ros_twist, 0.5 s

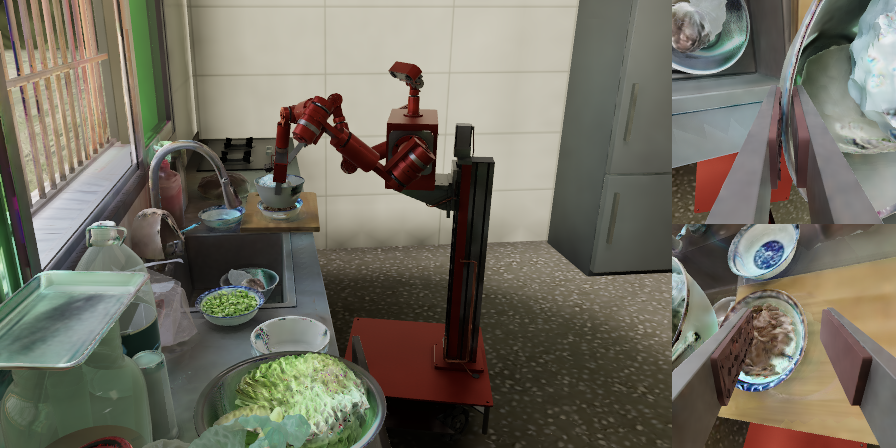R 528 -128 226, 55 43 -72, 25 -90 -35, 41. L 503 172 189, 18 -32 -93, 17 -92 35, 5. Base. Head 31 46. Camera 15 2092 784, 14 -93 -34, -99 -15 0

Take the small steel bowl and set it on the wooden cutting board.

right_twist: {linear: {x: -0.013, y: 0.046, z: 0.001}, angular: {x: -0.01, y: 0.00, z: 0.01}}
right_gripper: {position: 0.040}
left_twist: {linear: {x: 0.046, y: -0.173, z: -0.002}, angular: {x: 0.00, y: 0.01, z: -0.04}}
left_gripper: {position: 0.000}
cmd_vel: {linear: {x: 0.000, y: 0.000}, angular: {z: -0.005}}
head: {pan: 0.00, tilt: 0.00}
